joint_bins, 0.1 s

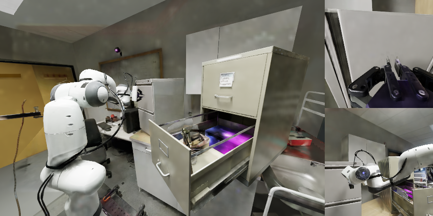R joints 19 6 8 -100 -90 144 9, 720 268 514, 96 -16 -21, -21 4 -98, 14. Camera -86 -495 639, 81 54 -24, 54 -84 -5

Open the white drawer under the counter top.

128 128 128 123 126 127 131 43
